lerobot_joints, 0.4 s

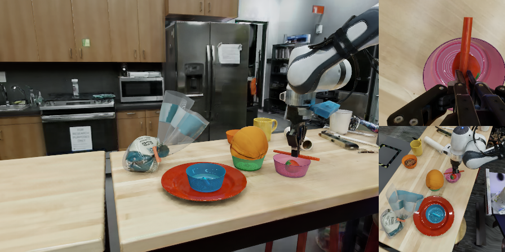R joints -2 -23 -14 -149 -8 127 -25, 389 -117 72, -1 -2 -100, -24 97 -2, 8. Camera -63 645 373, 79 -57 -24, -59 -81 -1
{"j1.pos": -2.4, "j2.pos": -22.8, "j3.pos": -13.7, "j4.pos": -148.6, "j5.pos": -7.6, "j6.pos": 127.3, "j7.pos": -24.6, "grip.pos": 9}

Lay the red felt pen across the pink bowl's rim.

{"j1.pos": -2.4, "j2.pos": -20.2, "j3.pos": -14.7, "j4.pos": -147.7, "j5.pos": -6.3, "j6.pos": 129.4, "j7.pos": -24.6, "grip.pos": 0}
